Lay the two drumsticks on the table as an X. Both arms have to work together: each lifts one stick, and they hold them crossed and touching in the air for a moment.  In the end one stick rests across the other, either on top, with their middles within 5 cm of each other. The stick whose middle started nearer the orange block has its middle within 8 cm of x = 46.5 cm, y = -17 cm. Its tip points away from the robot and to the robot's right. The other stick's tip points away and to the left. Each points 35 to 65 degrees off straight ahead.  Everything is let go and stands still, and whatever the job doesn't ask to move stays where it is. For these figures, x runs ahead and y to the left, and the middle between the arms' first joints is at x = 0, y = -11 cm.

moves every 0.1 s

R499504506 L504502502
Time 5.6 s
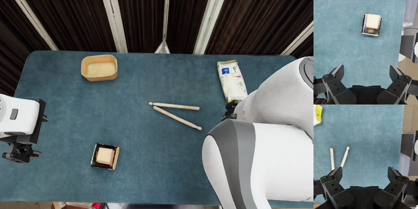C568 R549634281497600500493500400085e544549162 L421635282502600500500500400085e420549164

R498508511 L508503504500501500500
R496519527500500500494 L520508511500503499500
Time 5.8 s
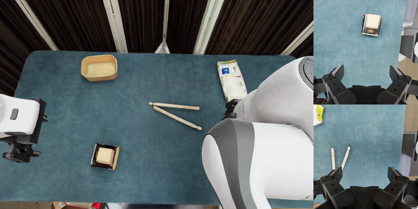C568 R549635283498600501493501400084e544548164 L422635282502600500499500400085e420549164

R493530541499501500494 L532513518500504499500
R490544556498501500490 L546519525500506498494
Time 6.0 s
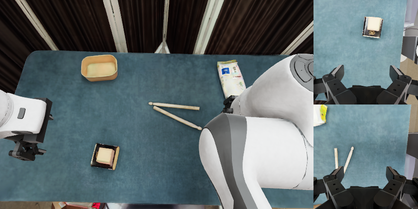C568 R549638288498600503493503400078e544546169 L426636284502600501496501400084e419548166

R486553567497501500494 L554523530499506497494
R484561572496502501490 L557526533498506497493
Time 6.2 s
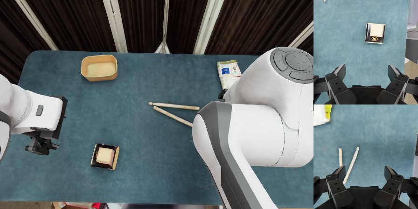C568 R548645297499600503494503400072e545543181 L433639288503600502492502400079e419546171

R483565574496502501494 L558527534498506497500
R484569573496503501490 L558527535498506497495
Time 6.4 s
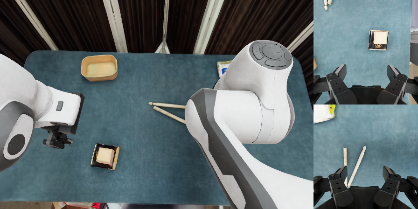C568 R546654306499600502493502400066e545542196 L441642292504600501488502401076e420544178

R485571571497503501495 L558528535498505497500
R486575566497503501491 L558528535498505497494
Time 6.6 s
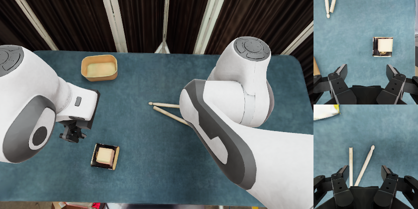C568 R545664316499600502493502400061e545543211 L449646296505600501484502401073e421543186

R487578562498503501495 L558529535498505497500
R488578550498503501490 L554528532498505497500
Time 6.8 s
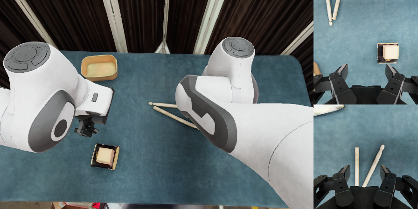C568 R544674324498600501492501400056e545546224 L457649300506600501481502402070e422542193

R490575540498503500495 L550527530498504497500
R492560526499503500495 L539522524498503498500
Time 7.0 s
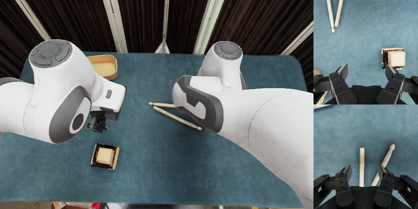C568 R543685329498600500491500400051e545551235 L464653304507600500477501403070e424542201

R494544517 L529517519
R496525511 L519511513
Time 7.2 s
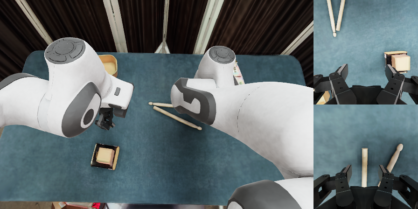C568 R542692331498600500491500400050e545554241 L467655306508600499476501403070e425542205

R497511507 L511506508
R497503505 L507504505
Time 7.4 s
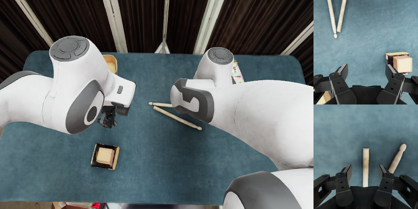C568 R542694331498600500491500400050e545555242 L468656307508600498476500403070e426542207

R497500503 L506502503
R497501502 L505503502
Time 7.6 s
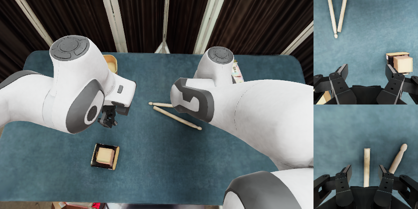C568 R542693332498600500491500400050e545555242 L469656307508600498476500403070e426542207

R497502501 L505503501
R498502501 L505503501
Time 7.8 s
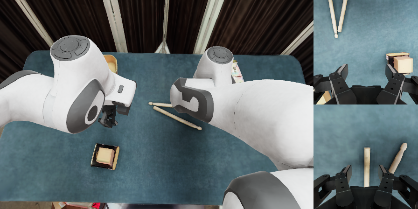C568 R542693332498600500490500401050e545555242 L469656307508600498477500403070e426542208

R499502501 L504503501
R500502501 L503502501
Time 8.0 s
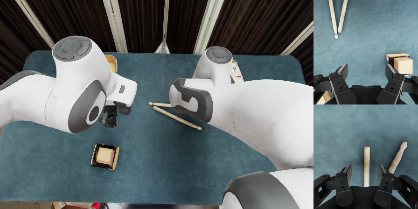C568 R541693332498600500490500401050e544555242 L470656307508600498477500403070e426542208

R501502501
R502501501
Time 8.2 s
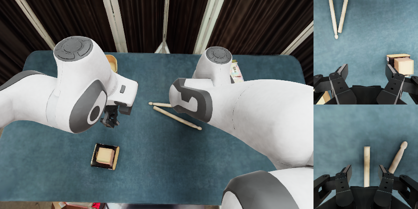C568 R541694332498600500489500401050e544555243 L470657307508600498477500403070e426542209

R502501501
hold
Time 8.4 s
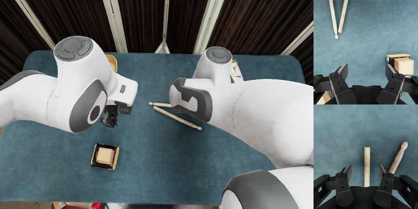C568 R542694332498600500489500401050e544556243 L470657308508600498477500403070e426542209

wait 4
R499506499
R499512498
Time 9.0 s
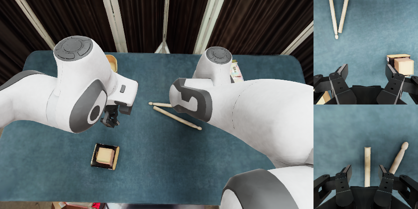C568 R541694332498600500489500401050e544556243 L470657308508600498477500403070e426542209

R498520497
R498524496499501500500
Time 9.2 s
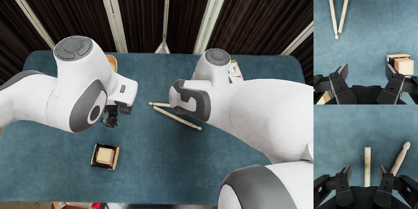C568 R541697332498600500489500401050e544557245 L470657308508600498477500403070e426542209

R498524495
R499521496
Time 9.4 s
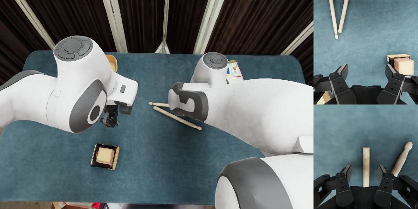C568 R541701332498600500489499401050e544558247 L470657308508600498477500403070e426542209

R499516498
R499513499
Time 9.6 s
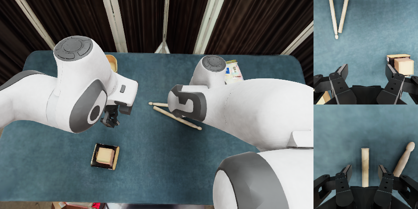C568 R541703331498600499489499401050e544560248 L470657308508600498477500403070e426542209

R499510499
R499507500
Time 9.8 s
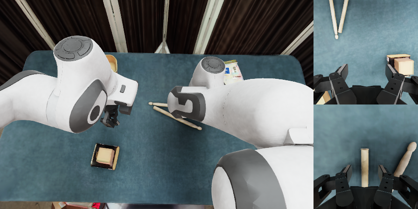C568 R541705331498600499489499401050e544560249 L470657308508600498477500403070e426542209

R499507500
R499508500
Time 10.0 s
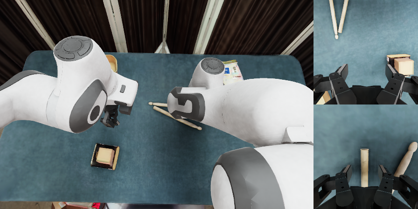C568 R541706331498600499489499401050e544561250 L470657308508600498477500403070e426542209

R500506500
R500505500
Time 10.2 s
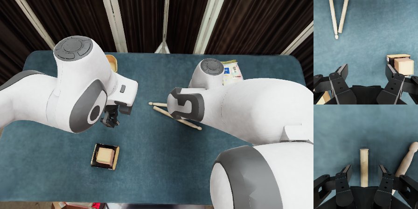C568 R540707331498600499489499401050e544561250 L470657308508600498477500403070e426542209

R500504501
R500502501
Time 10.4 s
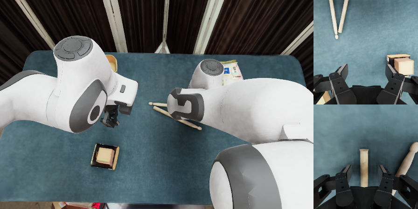C568 R541707331498600499489499401050e544562251 L470657308508600498477500403070e426542209

hold
hold
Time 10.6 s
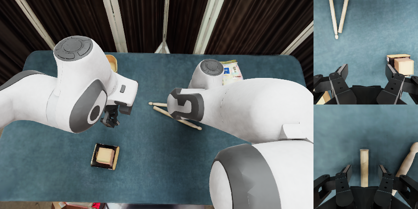C568 R541708331498600499489499401050e544562251 L470657308508600498477500403070e426542209

hold
R500500500500501500460
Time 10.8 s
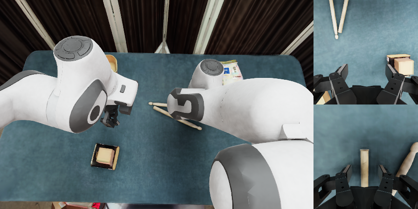C568 R541708331498600500489499401049e544562251 L470657308508600498477500403070e426542209

R500501500500501500460
R500501500500501500460
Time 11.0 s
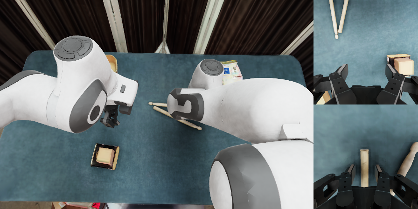C568 R541708331498600500488499401033e544562251 L470656308508600498477500403070e426542209

R500500500500500500462
R500500500500500500472
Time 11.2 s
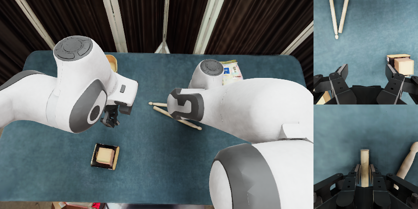C568 R541708331498600500488499401017e544562251 L470656308508600498477500403070e426542209

R500500500500500500482
R500500500500500500484
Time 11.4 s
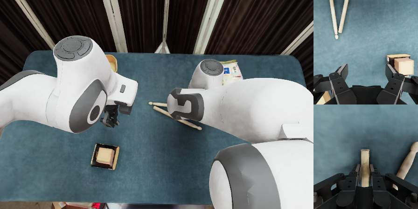C568 R541708331498600500488499401015e544562251 L470656308508600498477500403070e426542209

R500500500500500500484
R500500500500500500484
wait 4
R500494500 L507502503500501499500
R500488499 L515505508500502499500
R501474490 L535513519499505498492
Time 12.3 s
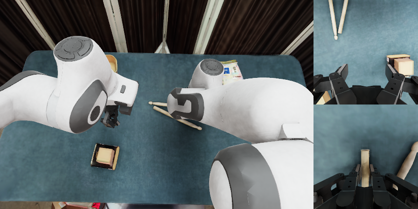C568 R541707331498600500488500401015e544562250 L471656307509600498476500403069e426542209

R502461480 L554521531499507498492
R504460461 L570534542499509497490
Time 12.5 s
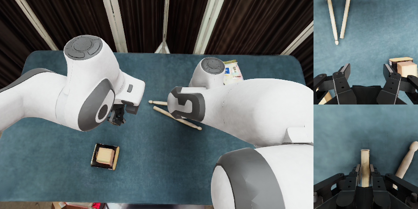C568 R541704331498600501488501401015e544560248 L477658310510600498473501404062e428543213

R506463443 L578545548498510497500
R507474429 L575558550498509497493
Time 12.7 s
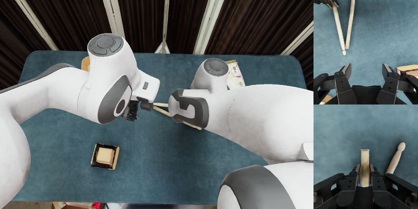C568 R541700325498600501488500401015e544556243 L488662314512599497468501405058e431546222

R508483423 L570567550498509498500
R508489424 L557576545498509499494
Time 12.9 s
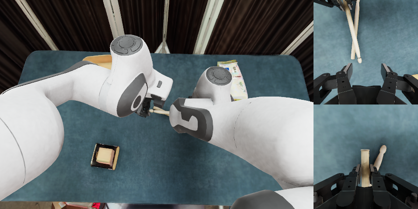C568 R542698316499600499488499401015e544552237 L498671319513599496463501407054e435551233

R508492427 L547582539498509499500
R507493440 L532572531499507499500
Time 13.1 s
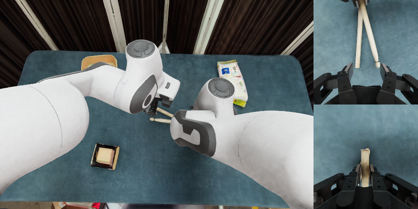C568 R542698306499600498487498401015e544549232 L504681322514599494459500409052e439557242

R506492453 L521559524500506499500
R505492470 L512537518500504500500
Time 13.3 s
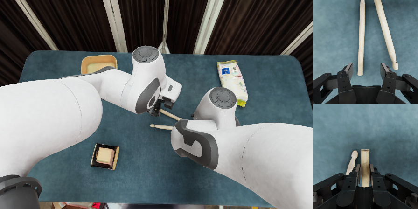C568 R543698300499600498487498401015e544548228 L506690324515599492457499410052e441562248

R504492482 L508519515
R504492489 L507508513
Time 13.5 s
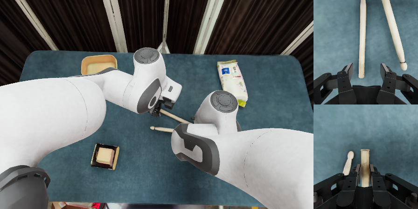C568 R543698299499600499487499401015e544547226 L507692325515599492457499410052e442564250

R503493492 L505505511
R503494493 L504506509
